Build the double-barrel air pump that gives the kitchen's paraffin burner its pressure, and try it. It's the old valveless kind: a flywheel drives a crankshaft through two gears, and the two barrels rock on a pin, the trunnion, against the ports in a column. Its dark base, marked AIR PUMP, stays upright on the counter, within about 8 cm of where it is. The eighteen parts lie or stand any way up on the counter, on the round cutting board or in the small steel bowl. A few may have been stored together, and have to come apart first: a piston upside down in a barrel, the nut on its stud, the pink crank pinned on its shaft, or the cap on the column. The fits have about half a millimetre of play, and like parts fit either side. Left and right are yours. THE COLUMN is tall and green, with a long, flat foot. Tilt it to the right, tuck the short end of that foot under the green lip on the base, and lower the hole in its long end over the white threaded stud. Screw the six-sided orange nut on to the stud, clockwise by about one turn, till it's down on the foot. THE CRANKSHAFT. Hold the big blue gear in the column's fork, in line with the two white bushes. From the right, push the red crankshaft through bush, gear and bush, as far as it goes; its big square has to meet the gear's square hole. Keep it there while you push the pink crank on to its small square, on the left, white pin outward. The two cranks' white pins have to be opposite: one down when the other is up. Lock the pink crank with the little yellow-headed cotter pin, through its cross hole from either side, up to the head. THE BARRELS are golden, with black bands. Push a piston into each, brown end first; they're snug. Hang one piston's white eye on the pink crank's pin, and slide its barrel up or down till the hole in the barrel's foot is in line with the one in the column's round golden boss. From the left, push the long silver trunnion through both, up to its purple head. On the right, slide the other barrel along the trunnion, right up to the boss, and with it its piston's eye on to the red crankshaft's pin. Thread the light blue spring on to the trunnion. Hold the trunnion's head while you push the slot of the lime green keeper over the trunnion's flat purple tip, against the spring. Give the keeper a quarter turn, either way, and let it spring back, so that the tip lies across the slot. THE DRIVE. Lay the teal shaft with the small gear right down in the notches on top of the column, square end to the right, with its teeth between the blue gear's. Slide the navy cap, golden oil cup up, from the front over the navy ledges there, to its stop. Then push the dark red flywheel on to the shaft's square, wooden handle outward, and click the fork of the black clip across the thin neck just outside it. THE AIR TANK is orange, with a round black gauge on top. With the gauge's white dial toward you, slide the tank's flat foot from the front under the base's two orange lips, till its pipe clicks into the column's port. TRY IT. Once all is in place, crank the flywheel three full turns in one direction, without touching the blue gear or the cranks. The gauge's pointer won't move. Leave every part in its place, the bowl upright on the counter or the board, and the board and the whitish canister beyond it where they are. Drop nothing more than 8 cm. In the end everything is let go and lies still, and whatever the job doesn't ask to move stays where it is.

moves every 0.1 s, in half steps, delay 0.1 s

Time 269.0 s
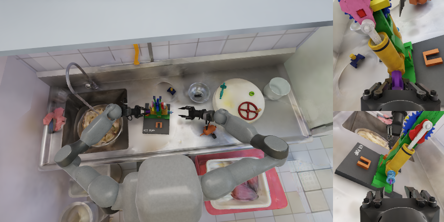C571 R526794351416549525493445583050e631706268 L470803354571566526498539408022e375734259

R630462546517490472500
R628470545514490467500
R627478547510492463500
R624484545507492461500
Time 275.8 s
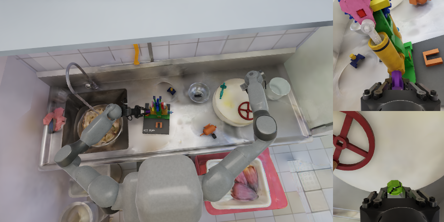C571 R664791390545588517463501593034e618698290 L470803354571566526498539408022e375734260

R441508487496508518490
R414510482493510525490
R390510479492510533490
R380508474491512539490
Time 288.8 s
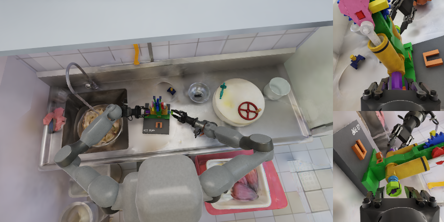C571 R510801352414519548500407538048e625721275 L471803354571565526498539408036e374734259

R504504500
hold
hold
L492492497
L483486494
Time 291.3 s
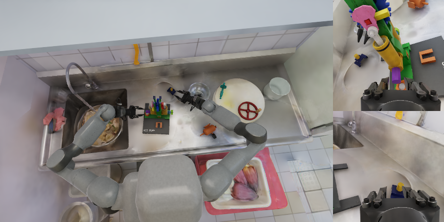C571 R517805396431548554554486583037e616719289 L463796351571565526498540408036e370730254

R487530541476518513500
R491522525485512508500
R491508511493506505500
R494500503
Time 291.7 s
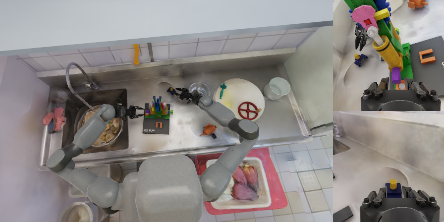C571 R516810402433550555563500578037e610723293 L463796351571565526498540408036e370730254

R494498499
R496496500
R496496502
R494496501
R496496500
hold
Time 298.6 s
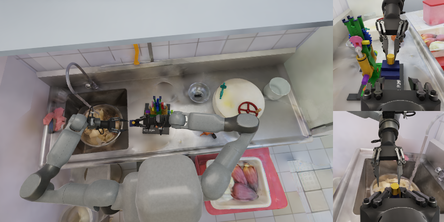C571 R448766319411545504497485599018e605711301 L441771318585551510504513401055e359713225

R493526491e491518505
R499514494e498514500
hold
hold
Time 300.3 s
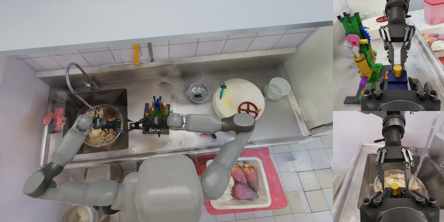C571 R447771317412548503496487599018e603713303 L448775319585551511505513401055e360716228

L510504499500500498460
L506502499500500498460
L504500498500500500460
L504498498500502500460
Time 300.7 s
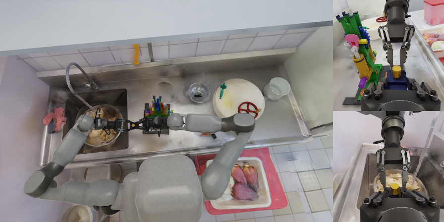C571 R447772318412548503496487599018e603713303 L449776319585551511505513401044e360716228

L504498498500502500460
L502498498500500500460
hold
hold
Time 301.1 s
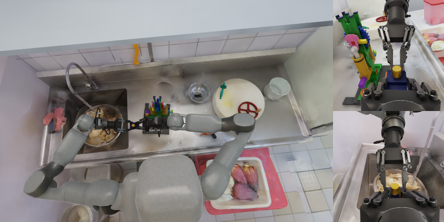C571 R447772317412548503496487599018e603713303 L449776319585551511505513401044e360716228

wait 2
R498500500500500500515
R498500500500500500515
R498500500500500500513
R500500502500500500505 L498502504
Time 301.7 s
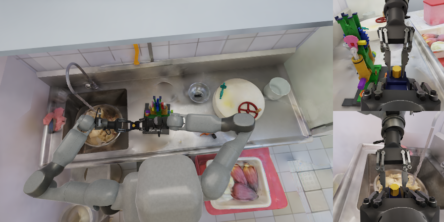C571 R446771317412548503496487599031e602713303 L450775318585551510504513401044e360716228

L498502504
L496502502
L496502502
R510494501
R520488500
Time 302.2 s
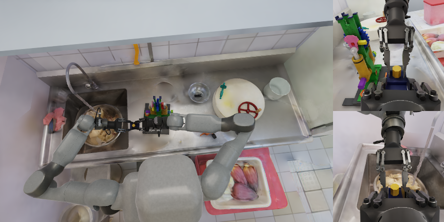C571 R447771317412548503496487599032e603713302 L450775318585551511504513401044e360716228

R528482501
R528482499
R526484501
R522486501
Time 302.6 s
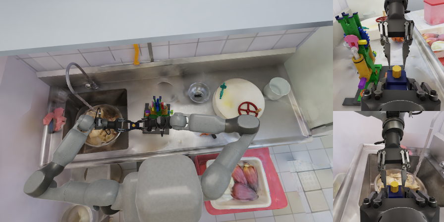C571 R452769317412548503496487599032e607711299 L450775319585551511504513401044e360716228

R516488502
R512490499
R512490499
R512490499
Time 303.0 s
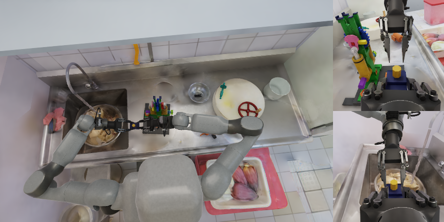C571 R455767317412548503496487599032e610710297 L449775319585551511505513401044e360716228

R512490499
R510492499
R506494499
R502496500
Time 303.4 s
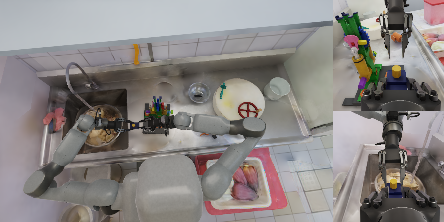C571 R456767317412548503496487599032e611709296 L450775319585551511505513401044e360716228

hold
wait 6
R512494503500502500500
R523488509500504502500
R552474524500510504500
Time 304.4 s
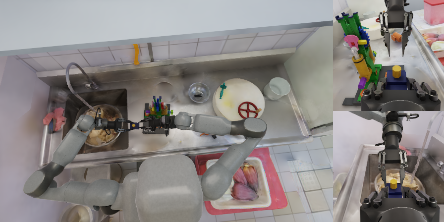C571 R458765318412547504497487599032e615708292 L449775319585551511505513401044e360716228

R574464537497514506500
R599456548497524508500
R612454556499532510500
R612468554501542512500
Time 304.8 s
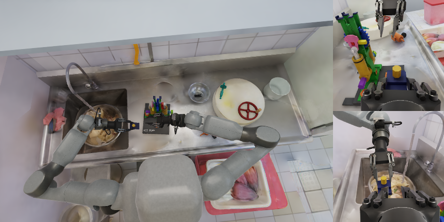C571 R472758324411543512508489599032e624706281 L449775319585551511505513401044e360716228

R610480555500550514500
R603500546497554512500
R601514546495556511500
R596522542495554509500
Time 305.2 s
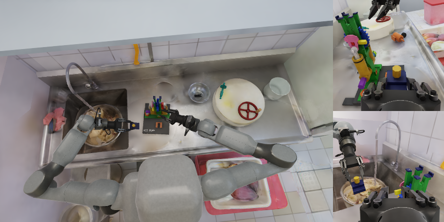C571 R492753336417534544543490590032e634705260 L449775319585551511505513401044e360716228

R598532540495554507500
R596536538495552505500
R597544534494550503500
R599548530492546501500
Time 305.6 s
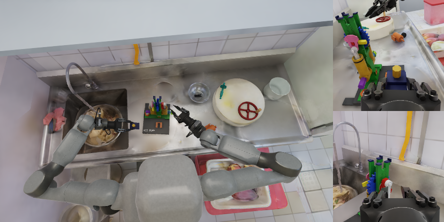C571 R515757347441530575578495563032e637704251 L449775319585551511505513401044e360716228

R599550528492544499500
R603552528494544497500
R599554528494542497500
R603560530495542495500
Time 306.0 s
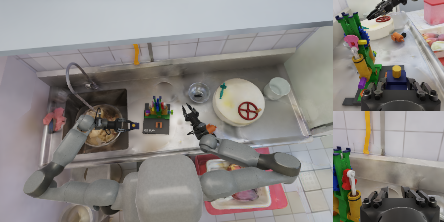C571 R536765354468532589593496535032e637705252 L449775319585551511505513401044e360716228

R603560534495540493500
R600560540495536491500
R601558546497536490500
R600556556499534488500
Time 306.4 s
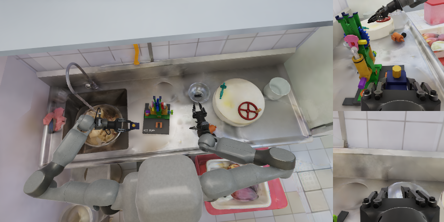C571 R558775363496535594599491507032e635708259 L449775319585551511505513401044e360716228

R595554562501532488500
R596550570503530488500
R594550574501528488500
R603552565499526488500
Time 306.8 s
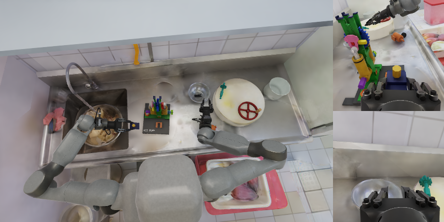C571 R578785376519533592598483486032e631712267 L449775319585551511505513401044e360716228

R608552555499524488500
R607552535497522490500
R596550521495518489500
R567536510497512494500
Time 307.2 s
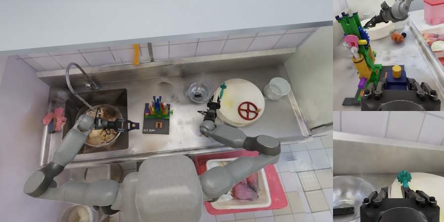C571 R598794384535532588593477472032e628715272 L449775319585551511505513401044e360716228

R544526503496508496500
R518516498
R508510499
R502508498
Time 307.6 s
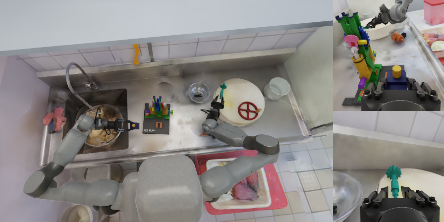C571 R604796385538532586592475469032e628715273 L449775319585551511505513401044e360716228

R502506496
R502506496
R502506496
R502506498
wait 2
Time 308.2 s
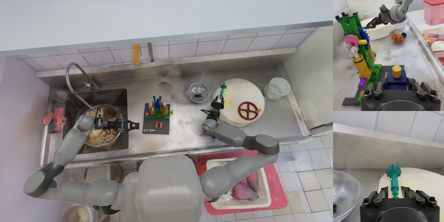C571 R604797385539533586592475469032e628716273 L449775319585551511505513401044e360716228

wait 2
R505504509
R508506517
R515508528
R518510536500502498500
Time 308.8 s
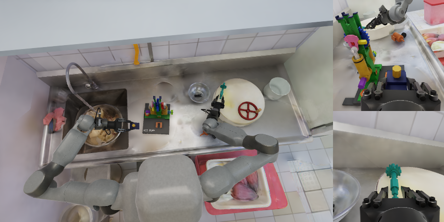C571 R605798386539533586592474469032e627716274 L449775319585551511505513401044e360716228

R516506534
R507504529
R502502516500498500469
R501498508500500500469
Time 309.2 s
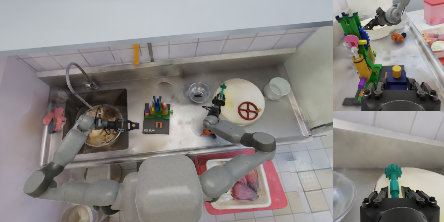C571 R608800392539533586591473469022e626717276 L449775319585551511505513401044e360716228

R500496504502500500478
R500496502502500500481
R500496502500500500481
R500496502500500500481
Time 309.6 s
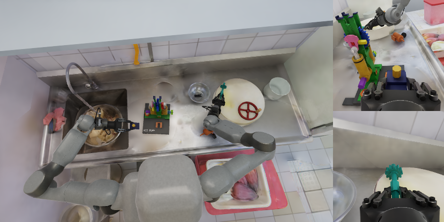C571 R608801392539533586591473469020e626717276 L449775319585551511505513401044e360716228

R500484502
R500474502
R500454504
R500442502
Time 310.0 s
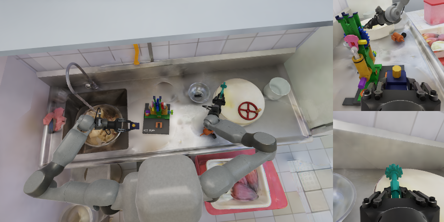C571 R608797392539534586591472469020e627716275 L449775319585551511505513401044e360716228

R502444504
R502456502
R502476502
R500488502
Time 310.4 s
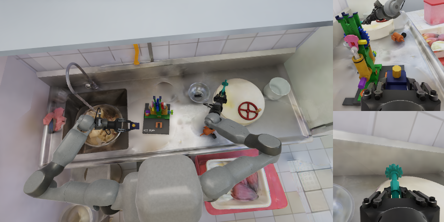C571 R608790392539533586591473469020e628713272 L449775319585551511505513401044e360716228

R500496500
R500496500
R498496500
R498496502
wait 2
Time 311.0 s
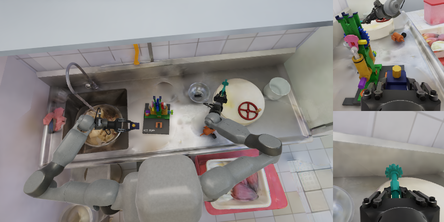C571 R608789392539533586591473468020e629713272 L449775319585551511505513401044e360716228

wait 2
R487496494500496502490 L511490505498502498490
R473492489500494502490 L523482509
R443480475500484504490 L552456520496504496490
R418472464500478504490 L573436527493506495490
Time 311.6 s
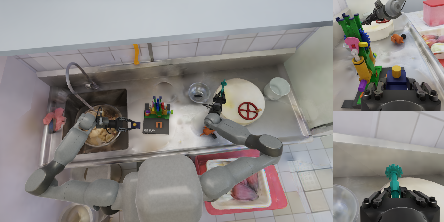C571 R604788391536534587592474472020e630712270 L452774320586551509504511401044e361718232

R404458460499466506490 L599414534491510493490
R402448464499456508490 L604408537491508495490
R417434468501452508490 L608406541492506499490
R427428473501450508490 L604408541494504501490e548528604
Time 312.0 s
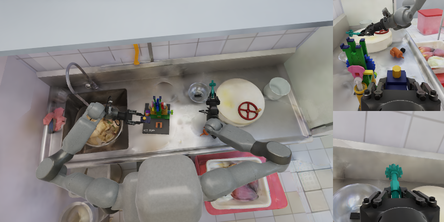C571 R580778384504536593598480504020e634707258 L474756328587549501500502400044e367724250

R433426474501448506490 L586422542498504502490e549518594
R432424476502448504490 L565438544500502502490
R433430470502450500490 L531468544
R429430467500448500490 L512490538
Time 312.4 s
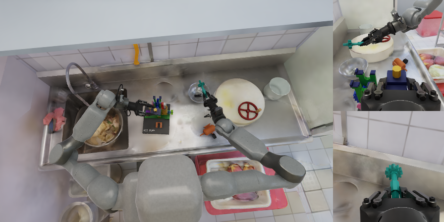C571 R562765377466536587589483542020e638702244 L488744335586550498498500400044e374726265

R428436463498448498490 L497502524
R431434468500448496490 L499500508
R427436469500448496490 Le494480501
R425434473498448496490 Le492476501
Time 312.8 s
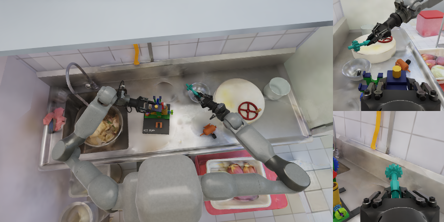C571 R545754368435539565565484574020e638701242 L488744338586550498498500400044e376725268

R414432476500450496490
R408430481502452496490
R396436480505452495490
R389436483505454495490
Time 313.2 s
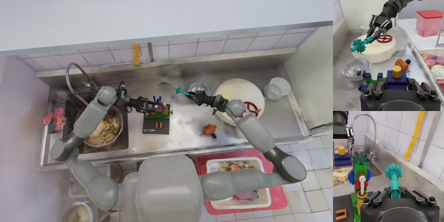C571 R529743362420542542539483591020e637702251 L488744338586551498498500400044e375723268

R380450476505458495490
R377460471507460493490 Le494480499
R396494461507466491490 Le494478499
R418514460507474491490
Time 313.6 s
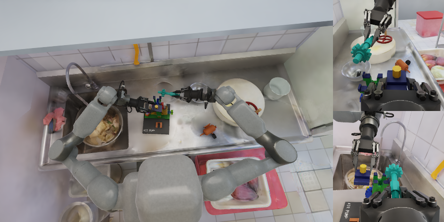C571 R507735356413545520511478597020e631702268 L488744338586550498498500400044e375721268

R457534473501486494490
R480540485498494498490
R498530498
R502516498
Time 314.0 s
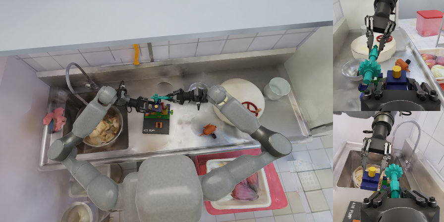C571 R499740352413548513501476597020e628702275 L488744338586551498498500400044e375720268

R502506500
R502504500
R502506500
R502504500
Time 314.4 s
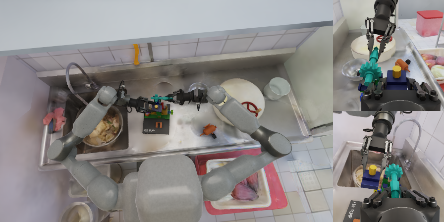C571 R499740352413548513501476597020e628702275 L488744338586551498498500400044e374720268

hold
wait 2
R502504500
R504508498
R502518498
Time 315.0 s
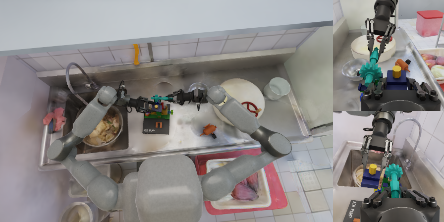C571 R500741352413548513501476597020e628702275 L488744338586551498498500400044e374720268

R500526500
R500520500
R500516500
R498514500
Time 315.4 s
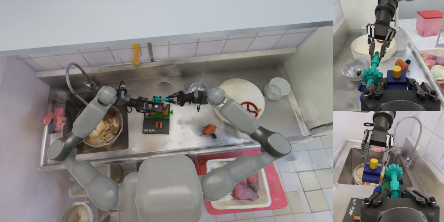C571 R500745352413548513501476597020e628703274 L488744338586551498498500400044e374720268

R498516500
R498514498
R498512500
R498512500
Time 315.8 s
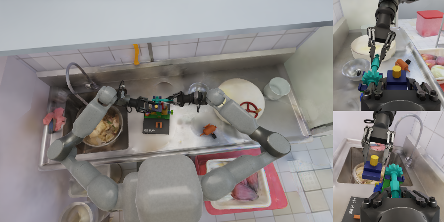C571 R500748352413548513501476597020e628704274 L488744338586551498498500400044e374720268

R498512500
R498510500
R500506500
hold
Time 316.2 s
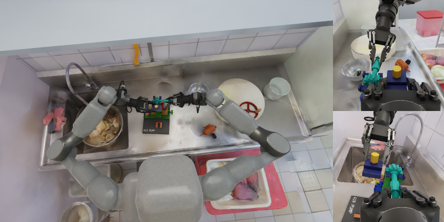C571 R500749352413548513501477597020e628704275 L488744338586551498498500400044e374720268

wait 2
R500506500
R498510500498500498490
R498510500
R500510500
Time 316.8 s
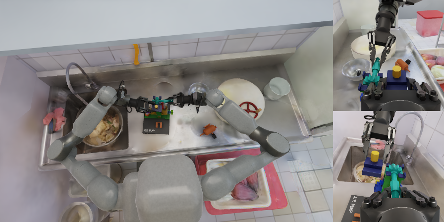C571 R500751352414549513501477597020e628704275 L488744338586551498498500400044e374720268

R500510500
R500510500
R500506500
hold
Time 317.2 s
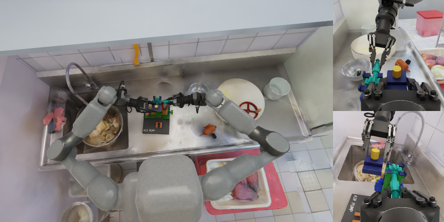C571 R500752352414549512501477597020e628704275 L488744338586551498498500400044e374720268

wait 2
L500498504
L499498508
L501498512
L501500512
